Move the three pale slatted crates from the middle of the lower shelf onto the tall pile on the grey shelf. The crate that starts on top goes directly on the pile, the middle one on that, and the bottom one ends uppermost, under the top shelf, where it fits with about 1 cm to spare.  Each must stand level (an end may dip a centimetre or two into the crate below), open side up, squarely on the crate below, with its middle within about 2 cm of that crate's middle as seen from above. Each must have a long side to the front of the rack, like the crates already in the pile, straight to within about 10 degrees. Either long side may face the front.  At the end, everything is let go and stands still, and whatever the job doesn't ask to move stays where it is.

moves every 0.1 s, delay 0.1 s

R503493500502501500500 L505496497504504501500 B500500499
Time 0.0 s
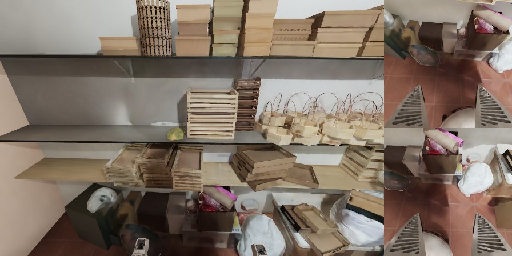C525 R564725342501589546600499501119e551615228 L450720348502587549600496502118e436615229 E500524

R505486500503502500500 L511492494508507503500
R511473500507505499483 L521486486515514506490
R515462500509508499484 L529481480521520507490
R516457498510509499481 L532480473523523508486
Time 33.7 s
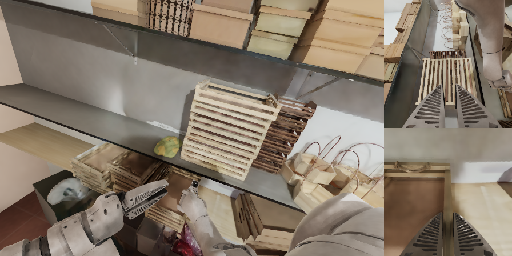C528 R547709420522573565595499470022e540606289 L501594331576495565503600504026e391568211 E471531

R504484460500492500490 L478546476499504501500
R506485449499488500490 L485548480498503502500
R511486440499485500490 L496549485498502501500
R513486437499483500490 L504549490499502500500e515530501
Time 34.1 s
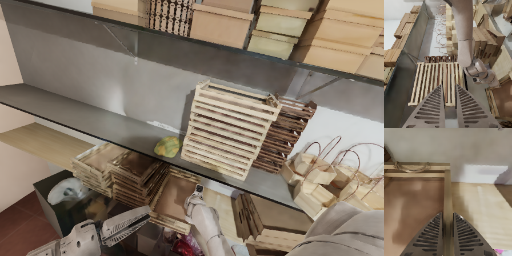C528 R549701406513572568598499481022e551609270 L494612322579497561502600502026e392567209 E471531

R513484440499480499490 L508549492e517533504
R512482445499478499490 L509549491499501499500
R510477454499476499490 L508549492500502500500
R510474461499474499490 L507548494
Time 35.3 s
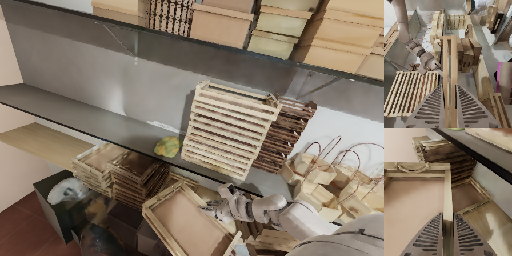C528 R547660371448573545564498576022e616582254 L502658313583497556503600501026e408591220 E471531

R492489496500494500490 L499502501
R496495498 L499502501
R496498498
R497498499
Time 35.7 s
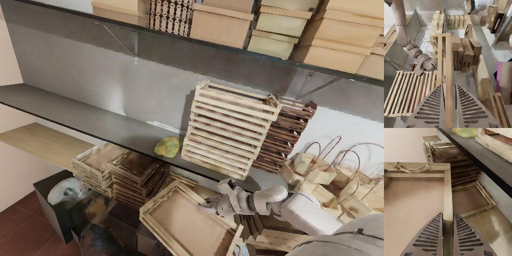C528 R545656370446574541558498581022e619579258 L502658313583497556502600501026e408592221 E471531

R497497499
R497498499
R498498499
R498498499
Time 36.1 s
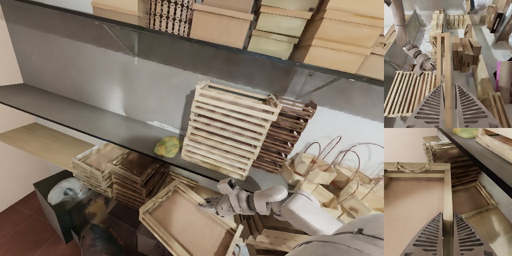C528 R545656370446573541558498581022e619579258 L502659313583498556502600501026e408592221 E471531

hold
hold
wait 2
L506499502500501500507
L512498505500501500507
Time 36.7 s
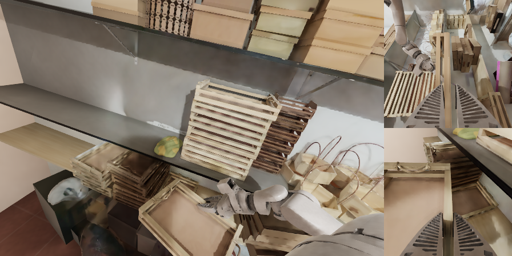C528 R544656370445573540558498581022e619579258 L502658313583498556502600502027e408592221 E471531

L522497511
L529495514499500500500
L526493514
L520494511
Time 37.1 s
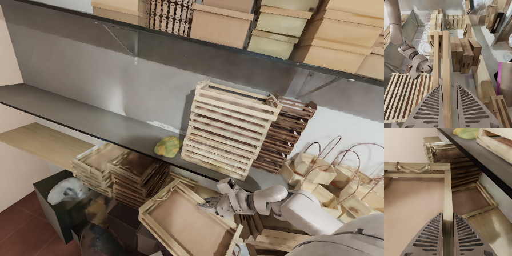C528 R544656370445573540558498581022e619579258 L510658317583499556501600501032e411594223 E471531

L516496510
L514497509
L511498509500500499494
L511499509499500499494
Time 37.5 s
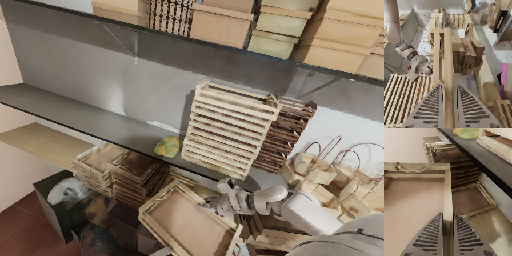C528 R544656370445573540558498582022e619579258 L516657321583498555501600501031e413596225 E471531

L508499507499500500484
L505498503500500500488
L503498501500500499480
L502499500500500499480
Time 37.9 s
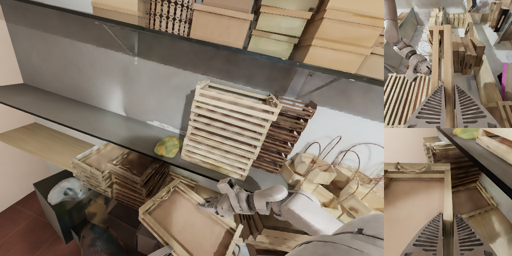C528 R544656370445573541558498581022e619579258 L518657323583499556501600500020e415597227 E471531

L502499499500500500480
L502498499
L502498500
L502498499
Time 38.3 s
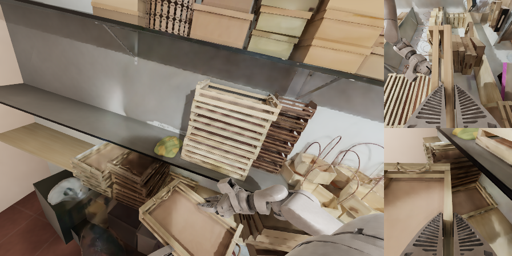C528 R544656370445573541558498581022e619579258 L519657323583499556501600501020e415597227 E471531

L501498499
L501498499
L502498499
L502498499
L501499500
L501499500
L501498499
L501498499
hold
R499501499499500501514
R500501499499500501511
R499500499500500500510
L501498500
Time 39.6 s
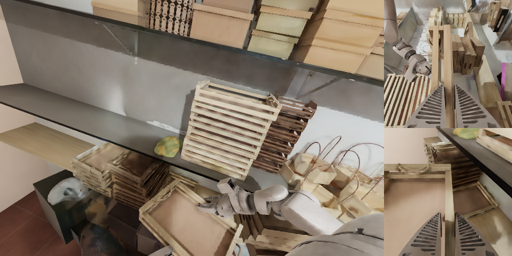C528 R544656370445573540558499582031e619579258 L519658323583499556501600500020e415597226 E471531

hold
R502502500
R503500500500500500517
R504499499500500500517
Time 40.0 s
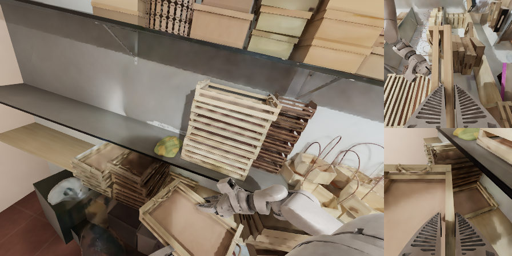C528 R544655370445573540558499581035e619579258 L519657323583499556501600500020e415597226 E471531

R511487493500500500509
R518476488
R524469478
R530465472 L499500500
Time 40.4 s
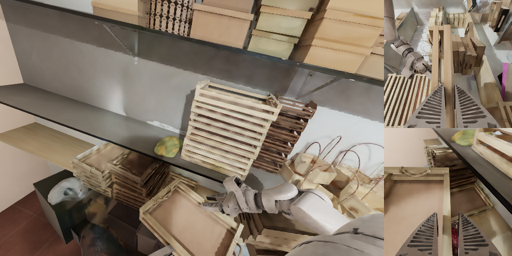C528 R549648368445572541558498581048e621575253 L519657323583499556501600500020e415597226 E471531

R537473470498504500500 L492500502
R542481471498506500500 L485500504
R547488473498509500500 L473500508
R551494474499511500500 L465500510501499501490
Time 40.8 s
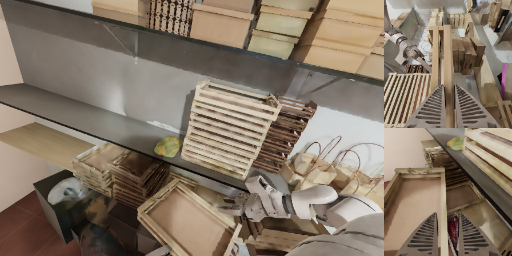C528 R565637358448573544563498578048e621567239 L516657323583498555502600500020e414596227 E471531

R552496474499512500500 L465493510
R554496476499512499500 L469485509501499502490
R543503481499511499500 L479464506501498501490
R532510485499510500500e483501479 L486449503501497501490
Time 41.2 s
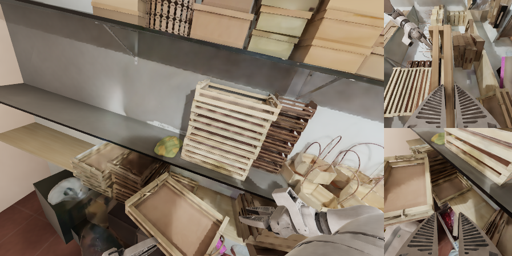C528 R585636349456574550574499567048e616561224 L503652327582499557501600501020e408591226 E471531

R517520492499508499500e485509488 L493441497501497501490
R505527498499506499500 L495441496500497501490
R501529501500506500500 L503440499500496501490
R501530502500506500500 L509441502500496501490
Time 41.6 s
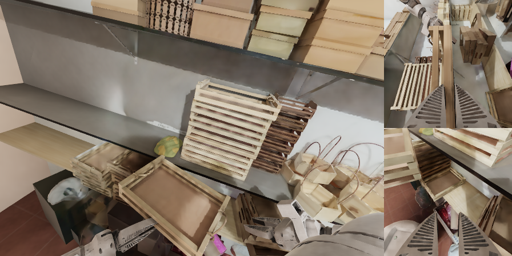C528 R591645346462575553581499559048e610563219 L500628329579499561500600502020e400582215 E471531

R500529503500506499500 L517441505500496500490
R500528503500506499500 L520441508500496500490
R496528505499506499500 L522439509500495500490
R492528507499507499500 L522438510501495500490
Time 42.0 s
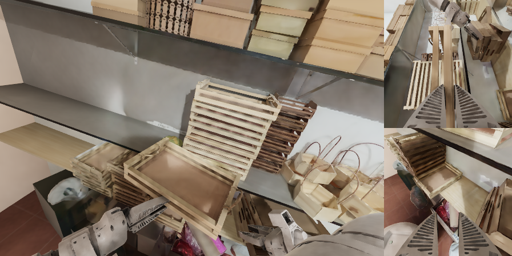C528 R590657346467576556586499552048e606569218 L507604332575499566500600501020e397577210 E471531

R480526513499507499500 L522438510501495500490
R472523518499508500500 L522436512501495500490
R465520522499508500500 L522433512501495500490
R463520523500508500500 L521432512502495499490e520529524
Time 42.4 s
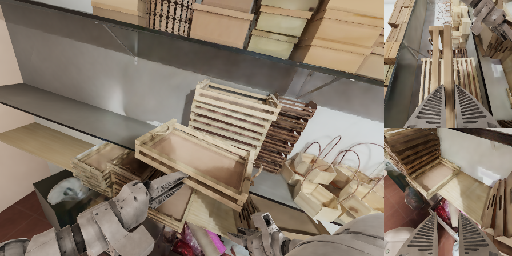C528 R582669350474578557591500542048e600579222 L516581336571501571499600500020e399581212 E471531

R463519524500508500500 L522431512502496499490e527534535
R464518525500509500500 L521430513502495499490
R463518525500509500500 L522427513503495499490
R462519525499508500500 L522426512503495498490
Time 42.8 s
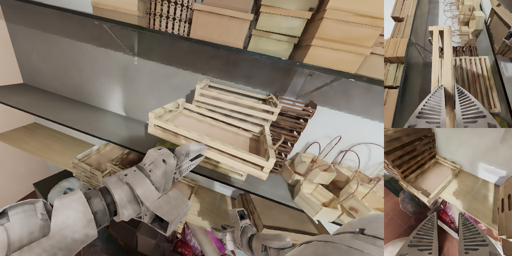C528 R569677357480578559595500533048e590590227 L524561340567502574498600499020e408592224 E471531

R463520524499508500505 L524427512503496498490
R463520525499509500505 L525427512503496498490
R463520524499509500500 L524438519502496499490
R462520524499509500500 L524448525502497499490
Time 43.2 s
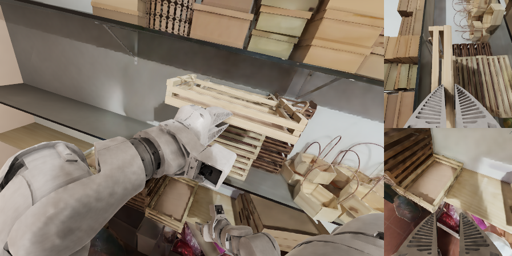C528 R552687367489580559598499520052e572602238 L536534347562501579499600500020e428595257 E471531

R462521523499509500500 L521470539
R461520523499508500500 L518487549
R467515521500507501500 L515499556e502478523
R473511518501506501500 L516502557e502477523
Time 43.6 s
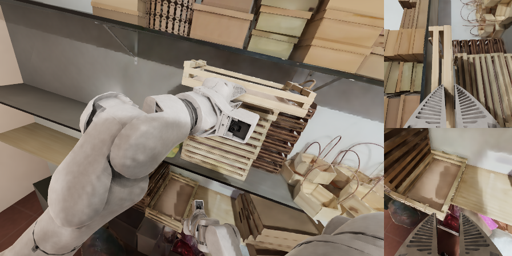C528 R537697374496581558600499508052e555606246 L545525363561499580500600501020e439586274 E471531

R485505511501503500500 L514502559
R493500506 L515502559
R500499503e507502504 L515501555
R501499502e509502503 L515502552
